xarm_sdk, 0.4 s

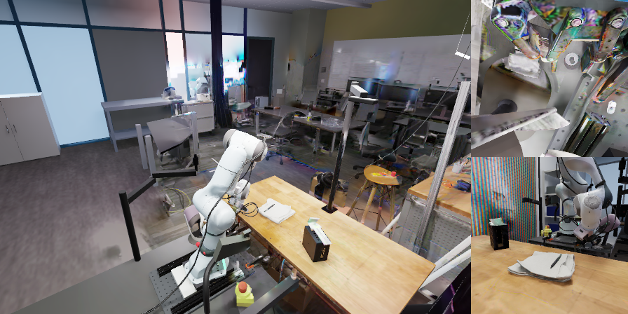R 165 201 -8, -64 -20 -75, 33 -94 -3, 40. Camera -402 -784 1000, 51 76 -40, 83 -56 0
arm.set_servo_cartesian([165.0, 201.3, -8.0, -177.9, 41.7, 20.5])
arm.set_gripper_position(386)

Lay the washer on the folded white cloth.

arm.set_servo_cartesian([167.4, 196.5, -8.0, -180.3, 41.0, 19.5])
arm.set_gripper_position(0)
